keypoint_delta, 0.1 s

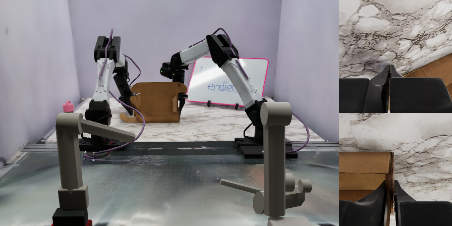R 40 422 1416, -1 98 19, 100 1 3, 8. L -194 447 1494, 35 94 4, 92 -33 -20, 0. Camera 461, 0 29 96, 100 0 0

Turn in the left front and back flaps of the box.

R499505500507500500492500500 L512489491505498500505499500
